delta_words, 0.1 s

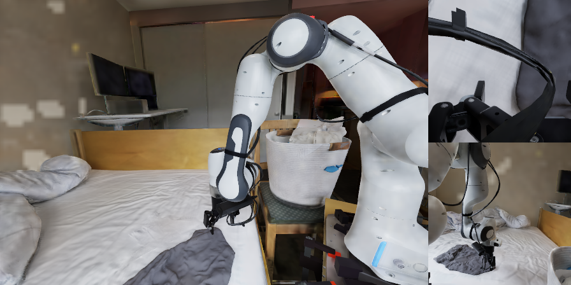R 12 519 604, 1 100 1, -89 1 -45, 89. Camera 558, -1 24 97, 100 4 0

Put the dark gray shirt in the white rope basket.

R left 10 down 26 away 1 tipnear 1 ccw 1
